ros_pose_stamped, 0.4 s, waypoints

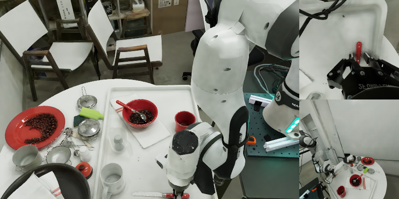R 379 218 21, -1 0 -100, 0 100 0, 38. Camera 461 573 875, 3 -70 -71, -100 -5 0
pose: {position: {x: 0.3787, y: 0.2182, z: 0.0209}, orientation: {x: -0.001, y: -1.000, z: 0.001, w: 0.004}}
gripper: {position: 0.0378}

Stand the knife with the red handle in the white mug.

pose: {position: {x: 0.3787, y: 0.2182, z: 0.0219}, orientation: {x: 0.004, y: -1.000, z: 0.001, w: 0.004}}
gripper: {position: 0.0003}
